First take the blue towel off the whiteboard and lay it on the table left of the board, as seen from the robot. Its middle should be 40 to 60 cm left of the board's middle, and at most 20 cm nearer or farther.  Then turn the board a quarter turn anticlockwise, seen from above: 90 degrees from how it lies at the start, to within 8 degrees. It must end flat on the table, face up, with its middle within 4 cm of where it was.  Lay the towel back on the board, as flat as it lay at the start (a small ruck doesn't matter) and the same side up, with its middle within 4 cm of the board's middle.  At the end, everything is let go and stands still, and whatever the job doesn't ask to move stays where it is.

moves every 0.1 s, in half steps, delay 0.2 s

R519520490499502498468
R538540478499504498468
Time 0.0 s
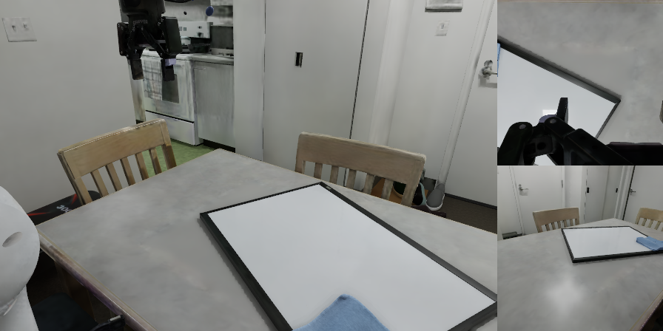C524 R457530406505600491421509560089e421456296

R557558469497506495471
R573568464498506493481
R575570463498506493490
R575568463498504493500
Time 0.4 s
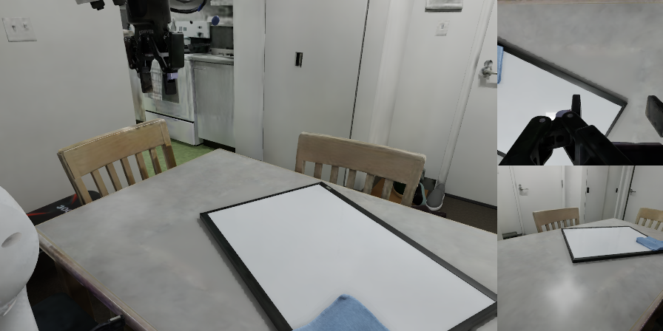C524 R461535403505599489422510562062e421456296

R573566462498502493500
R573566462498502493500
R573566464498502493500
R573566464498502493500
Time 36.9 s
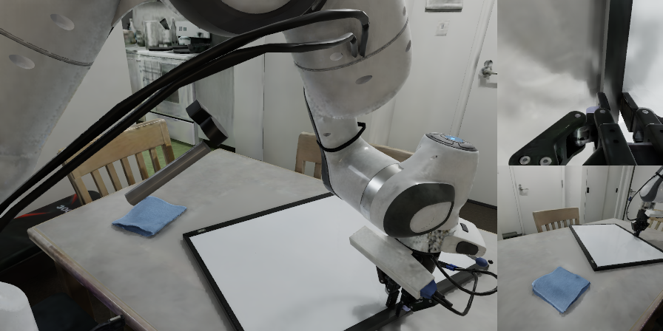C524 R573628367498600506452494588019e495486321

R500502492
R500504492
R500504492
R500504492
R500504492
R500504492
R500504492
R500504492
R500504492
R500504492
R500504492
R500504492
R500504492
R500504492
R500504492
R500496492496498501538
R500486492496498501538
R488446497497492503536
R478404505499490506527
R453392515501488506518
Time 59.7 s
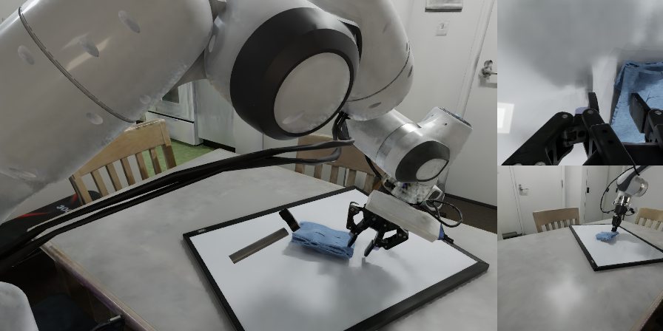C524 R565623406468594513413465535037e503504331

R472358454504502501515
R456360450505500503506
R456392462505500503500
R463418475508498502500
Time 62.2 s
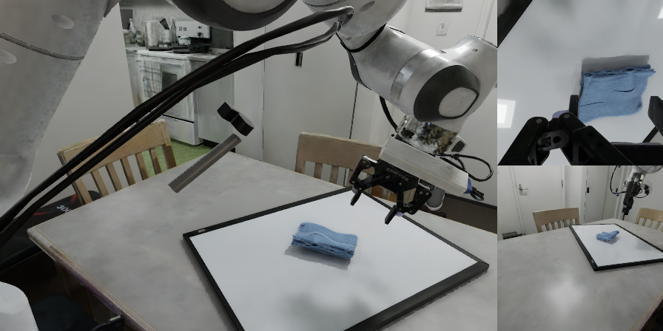C524 R563592394468594514413465535071e493483322

hold
hold
hold
hold
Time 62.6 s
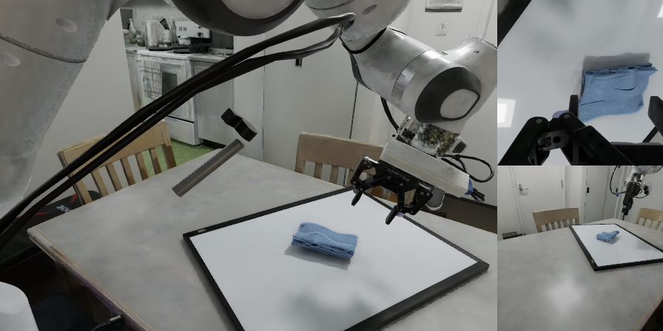C524 R563592395468594514413465535071e493484322

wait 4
R494506507492514498486
R491512518485528494486
R489520528480540491489
R488526532474548488500
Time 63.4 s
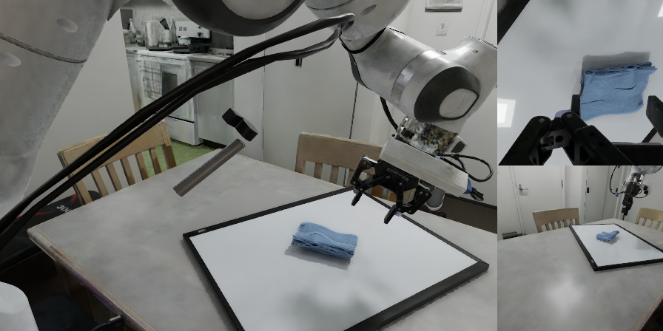C524 R563592396468594514414465537063e493484322

R487528530473550485500
R488528524471550485500
R489526520471550485500
R490522516471552483500
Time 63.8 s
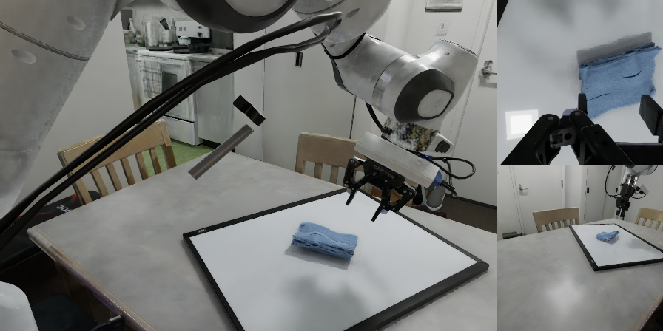C524 R561596402473596511423472557056e492484327

R492522517473552483500
R491524518473552483500
R491524518473552483500
R493526521473550483500
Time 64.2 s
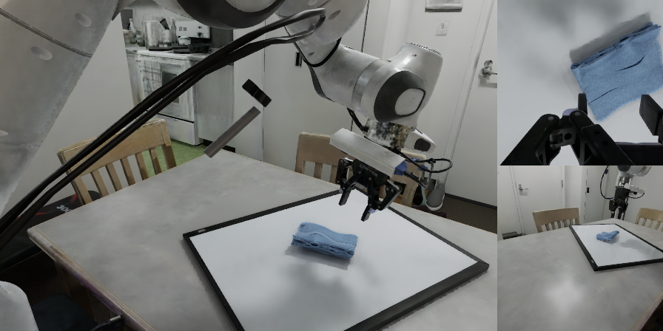C524 R559599407480598504438484577056e489485333

R494528523473550483500
R498530526475550484500
R501530529475552484500
R503530530475552486500
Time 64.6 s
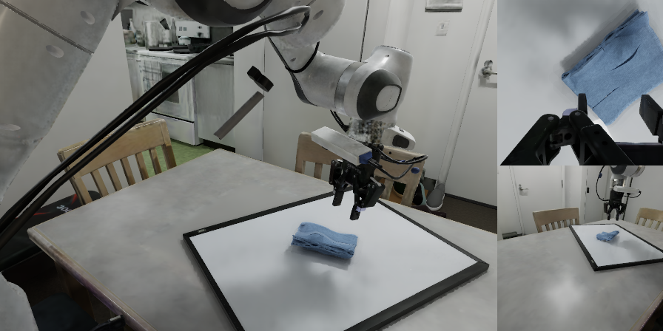C524 R556602411485599495457498590056e486486340

R502530527473552485500
R502528527472552487500
R501528529472550487500
R503528530473550485500
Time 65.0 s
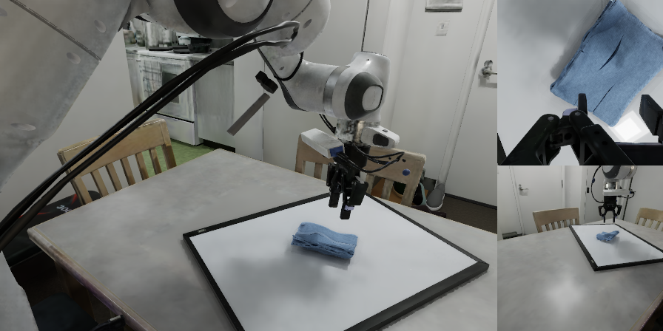C524 R554606417489599487481510598056e485490347

R504528528473548485500
R505526524476544488500
R508522518478538489500
R512516511484526490500
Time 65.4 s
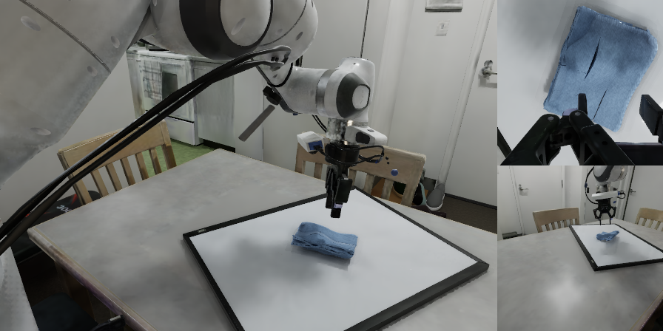C524 R552609422490597478504522597056e484496354

R513514507486522490500
R511512505487522493500
R509512506485524492500
R506514508485526492500
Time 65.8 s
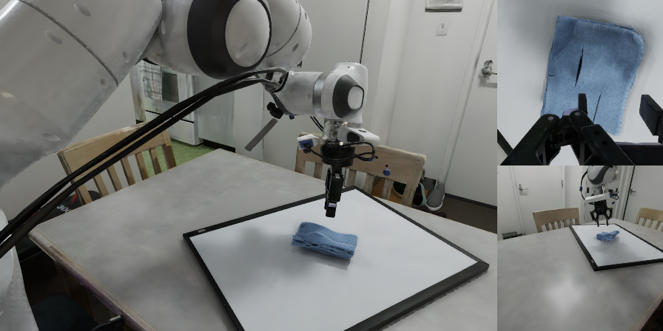C524 R551611425489596474517528595056e484502358

R506514510487522493500
R507512506489516493500
R508510502493512494500
R509506498495508497500
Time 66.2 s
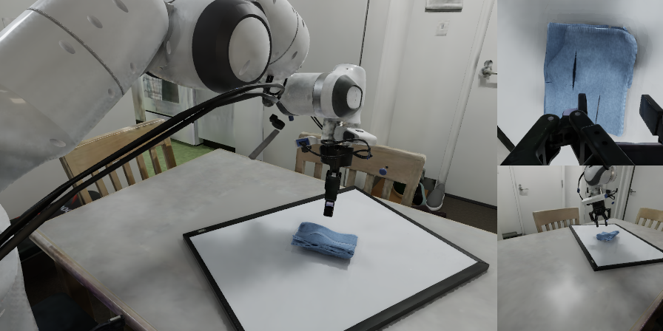C524 R551612426489595470526532591056e484507361

R508502494495506497500
R506502493495506497500
R506502493497506497500
R503502495
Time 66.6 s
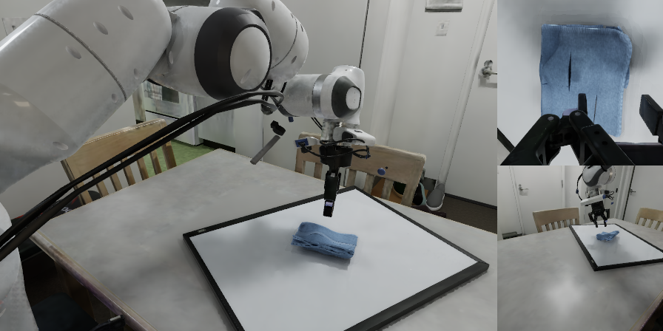C524 R551613427489594469528533590056e484509362

R503502495
R501502496
hold
hold
